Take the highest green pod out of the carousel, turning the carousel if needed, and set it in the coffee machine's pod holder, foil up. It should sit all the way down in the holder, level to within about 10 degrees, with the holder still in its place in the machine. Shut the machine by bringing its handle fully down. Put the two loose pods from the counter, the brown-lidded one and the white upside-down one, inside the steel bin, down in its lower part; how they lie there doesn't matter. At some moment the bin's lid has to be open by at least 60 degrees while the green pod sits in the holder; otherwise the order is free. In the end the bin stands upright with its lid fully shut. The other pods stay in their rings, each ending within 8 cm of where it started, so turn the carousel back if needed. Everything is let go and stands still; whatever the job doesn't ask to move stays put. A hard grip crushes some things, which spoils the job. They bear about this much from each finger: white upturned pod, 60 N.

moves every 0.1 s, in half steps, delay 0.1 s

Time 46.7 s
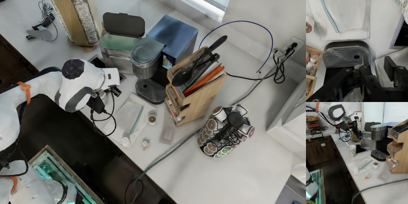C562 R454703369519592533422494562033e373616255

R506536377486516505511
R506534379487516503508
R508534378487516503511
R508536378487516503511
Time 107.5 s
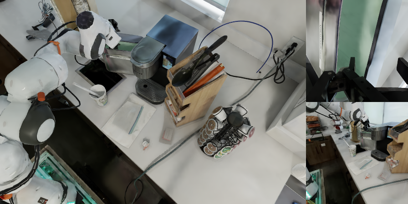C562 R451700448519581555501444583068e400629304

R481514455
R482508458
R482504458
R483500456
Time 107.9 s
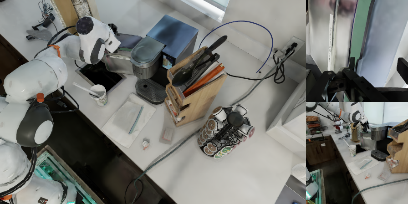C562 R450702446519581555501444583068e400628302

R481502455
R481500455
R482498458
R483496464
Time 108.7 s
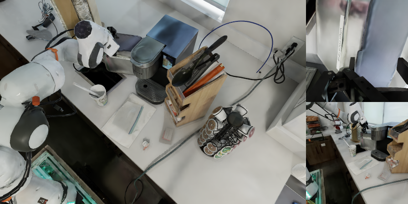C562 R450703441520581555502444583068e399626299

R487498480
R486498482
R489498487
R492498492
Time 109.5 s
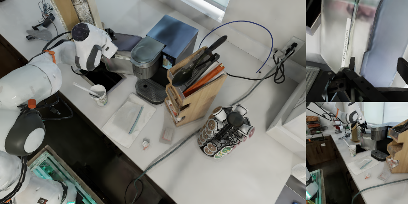C562 R448703438519581555500444583068e398624296

R502500507
R503500505
R502500507
R500500506
R500500506
R502500507
R503500505
R503500505
R503500505
R503500505
R503502505
R501502502
hold
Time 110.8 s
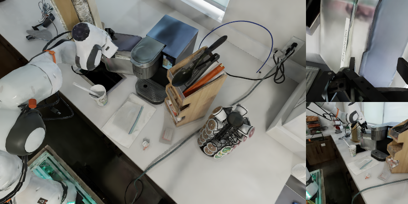C562 R448702438519581555500444583068e398624296

hold
hold
R496464476500500500510
R492430454500500500510
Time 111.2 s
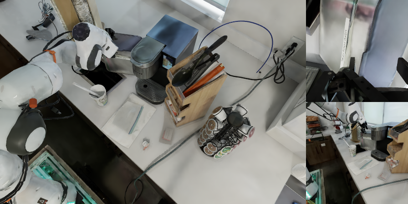C562 R448702439519581555500444583070e397624295

R487398432498500499519
R480380412498500501511
R478410420496500501510
R478452434
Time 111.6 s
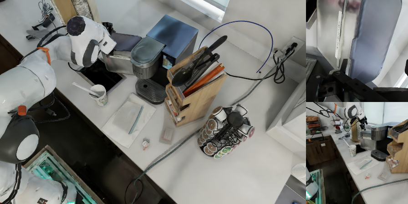C562 R448689435520580557500442582088e396621290

R482492452495498503500
R487514465493498502500
R489516472495498503500
R492508477
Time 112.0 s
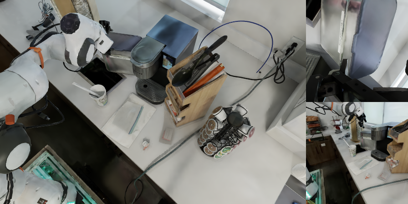C562 R447685430520581556500443582088e394619285

R493498481
R495492488
R498492493
R498496499
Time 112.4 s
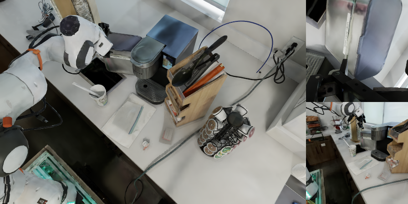C562 R446685427519581555500444583088e393619283

hold
R501502504
R503502505
R503502505
R503502505
R503502505
R501502504
R501502504
R501502504
R503502505
R503500505
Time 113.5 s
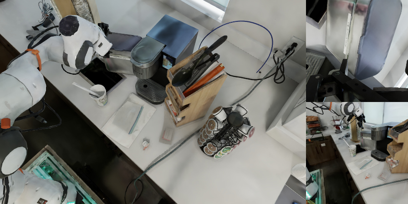C562 R446685427519581555500444583088e393618282

R503498505
R501496504
R501496504
R501496504
R501496504
R501498504
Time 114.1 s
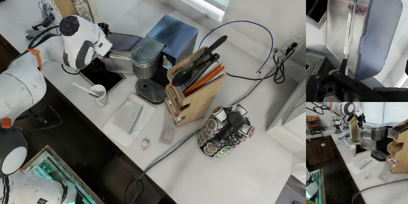C562 R446685427519581555500444583088e393618282

hold
hold
hold
hold
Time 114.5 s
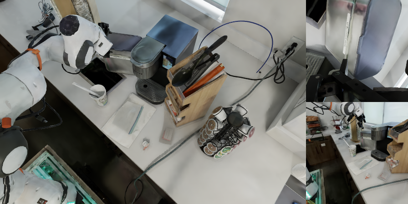C562 R446685427519581555500444583088e393618283

hold
hold
hold
hold
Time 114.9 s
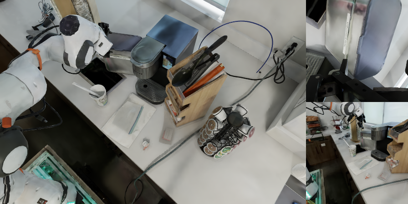C562 R446685428519581555500444583088e393618283

done
